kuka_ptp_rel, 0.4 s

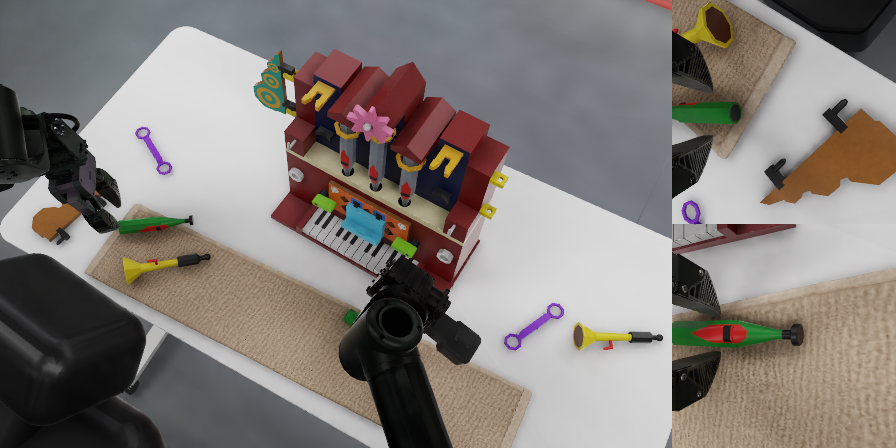R joints -33 -34 49 -103 -150 -51 -79, 431 -139 24, 3 25 -97, -100 7 -1, 36. L joints -70 79 -86 -116 -127 -55 23, 377 338 63, 16 -21 -96, 79 61 -1, 42. Camera 5 -327 1204, 42 25 -87, 51 -86 0

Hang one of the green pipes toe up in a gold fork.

R: PTP_REL {A1 -0.31, A2 -0.30, A3 0.04, A4 -0.90, A5 0.32, A6 -0.72, A7 -0.80}
R: GRIP(12.3)
L: PTP_REL {A1 0.08, A2 0.07, A3 -0.07, A4 0.03, A5 -0.13, A6 0.14, A7 0.05}
L: GRIP(41.8)
